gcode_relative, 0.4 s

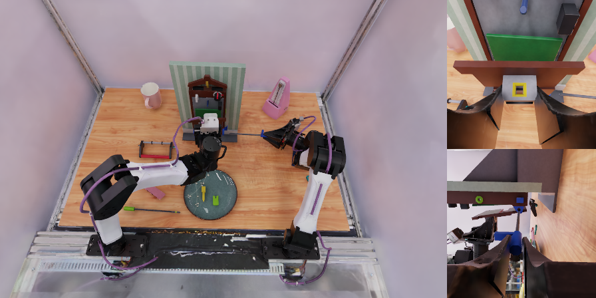R 439 -244 86, 51 86 1, 0 1 -100, 15. L 392 2 190, 99 8 -10, 8 -100 -1, 40. Camera -120 -49 917, 50 -1 -86, 1 -100 2

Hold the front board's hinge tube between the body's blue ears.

T1 G91 G1 X0.0 Y0.0 Z0.0 A0.0 B0.0 C0.0 S0.0
T2 G91 G1 X1.7 Y-2.8 Z2.4 A-0.3 B0.2 C-2.0 S0.0
